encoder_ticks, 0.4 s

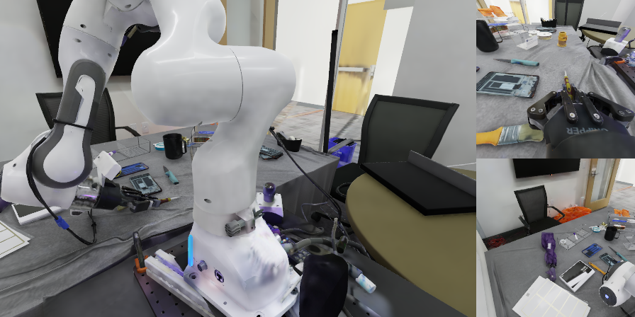R joints -6 45 36 -133 -70 93 -1, 340 22 24, -1 -87 -49, -100 0 2, 18. Camera -315 224 433, 72 -58 -38, -63 -78 0
1978,2563,2461,540,1246,3102,2036,18

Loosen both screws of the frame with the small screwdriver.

1998,2585,2447,569,1241,3085,2043,0
